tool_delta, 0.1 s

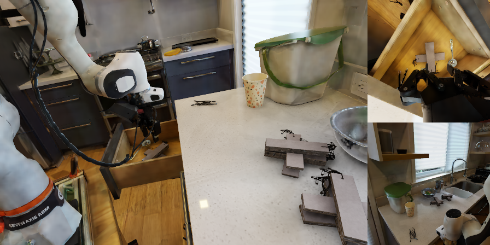R -209 434 677, -2 100 2, -72 -3 69, 64. Camera 369, -8 49 87, 99 17 0

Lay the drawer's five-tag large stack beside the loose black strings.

R502489499503500503499
